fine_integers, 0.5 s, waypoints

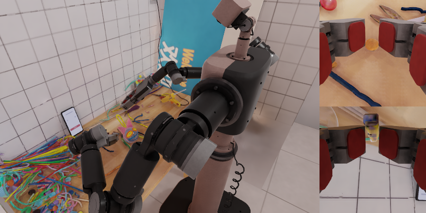R 644 -9 69, 62 37 -70, -51 86 0, 13. L 535 196 28, 43 -67 -61, -85 -53 -1, 17. Camera -169 702 788, 49 -67 -56, -81 -59 0
64387,-945,6861,-6182,22728,2684,1314,53534,19609,2801,21793,-12058,10820,1691

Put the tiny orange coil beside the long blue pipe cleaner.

64338,-651,7115,-6258,22606,2808,1226,53696,19727,2001,21841,-12054,10855,1643
